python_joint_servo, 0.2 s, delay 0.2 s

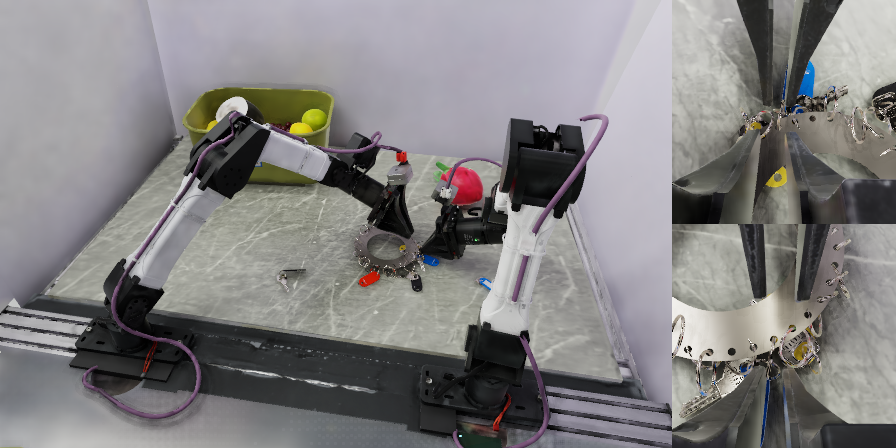R joints -7 107 47 -9 -65 -70, 337 -205 29, 25 88 -40, 97 -25 5, 10. L joints -40 140 103 -5 58 36, 353 -162 58, -24 -91 -35, -97 25 2, 15. Camera -452 -143 705, 77 14 -62, 17 -98 0
right.servo_j([-0.122, 1.865, 0.816, -0.149, -1.134, -1.217])
right.gripper.move(0.010)
left.servo_j([-0.697, 2.446, 1.802, -0.089, 1.006, 0.626])
left.gripper.move(0.015)

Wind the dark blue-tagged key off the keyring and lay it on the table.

right.servo_j([-0.122, 1.867, 0.819, -0.145, -1.146, -1.213])
right.gripper.move(0.011)
